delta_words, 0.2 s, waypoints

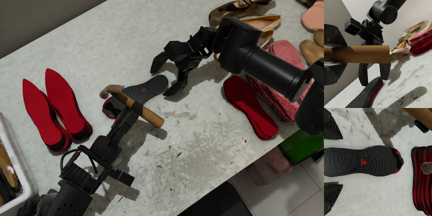R -11 940 371, -57 77 -30, -46 0 89, 86. L -79 818 252, 52 7 85, -48 85 22, 31. Camera 958, 0 96 29, 100 0 0

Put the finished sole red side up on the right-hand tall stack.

R down 3 near 1 tipaway 0 close 40 L right 3 down 4 near 2 tipaway 0 close 31
